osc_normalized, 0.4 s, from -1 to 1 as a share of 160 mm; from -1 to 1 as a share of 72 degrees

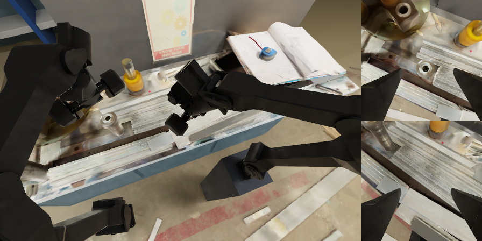R 244 -48 143, 45 33 -83, 60 -80 1, 86. L 317 199 212, 41 18 -90, 41 -91 0, 86. Camera -28 43 597, 46 -16 -87, -34 -94 0

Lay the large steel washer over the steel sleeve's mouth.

[0.000, 0.000, 0.000, 0.000, 0.000, 0.000, -1.00, 0.004, -0.005, 0.014, 0.000, 0.000, 0.000, -1.00]
